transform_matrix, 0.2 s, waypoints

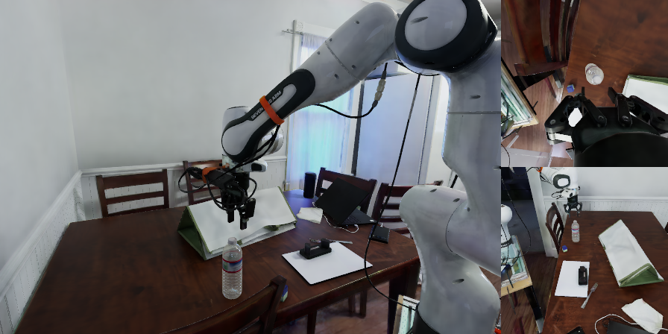R 527 -17 253, 0 0 -100, 97 -24 0, 58. Camera 89 553 588, 55 -81 -21, -82 -57 2
matrix: 0.238 0.971 -0.003 0.527 0.971 -0.238 -0.002 -0.017 -0.003 -0.002 -1.000 0.253; gripper: 0.058

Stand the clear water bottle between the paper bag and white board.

matrix: 0.239 0.971 0.000 0.535 0.971 -0.239 0.001 -0.012 0.000 0.000 -1.000 0.238
